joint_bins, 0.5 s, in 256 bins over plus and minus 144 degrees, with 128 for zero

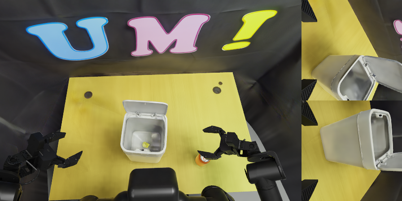R joints 44 -46 -58 -147 -41 41 69, 300 -248 243, 31 75 -59, 93 -36 3, 105. L joints 63 61 118 -141 88 75 -46, 274 310 380, 52 -52 -67, -71 -71 0, 108. Camera 30 4 1230, 46 -2 -89, -4 -100 0

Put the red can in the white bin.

129 127 132 140 130 113 130 247 128 128 128 128 128 128 128 255
